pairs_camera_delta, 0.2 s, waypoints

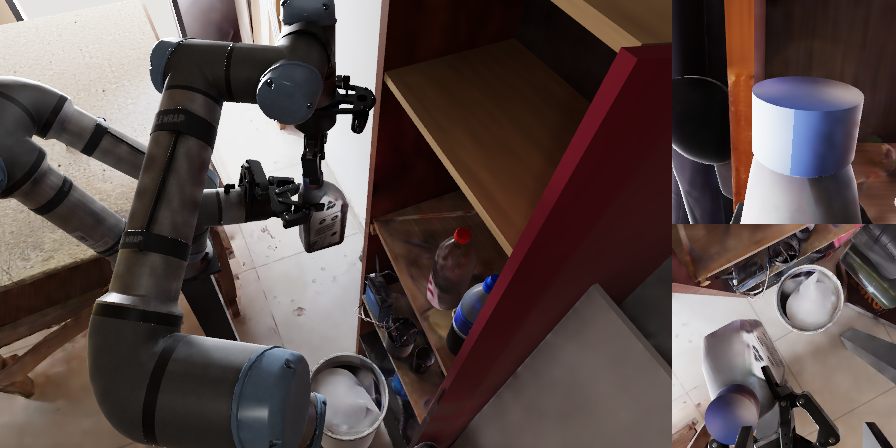R -35 -103 876, 1 61 79, -12 79 -60, 63. L -44 -58 1034, 91 -11 41, 36 71 -60, 57. Camera 1194, 0 -60 -80

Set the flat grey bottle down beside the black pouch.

R: position x=+12 y=+17 z=-73 rotation rx=+0.2 ry=-0.3 rz=-0.4 grip=+1 | L: grip=-38
